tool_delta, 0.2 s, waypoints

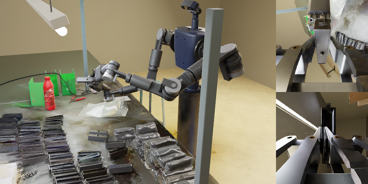R -320 576 1815, -28 -50 -82, 4 85 -53, 3. L -284 570 1782, -48 48 73, 4 85 -52, 29. Camera 956, 0 34 94, 100 0 0

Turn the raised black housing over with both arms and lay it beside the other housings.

R500500500500500500516 L499497498501499501495
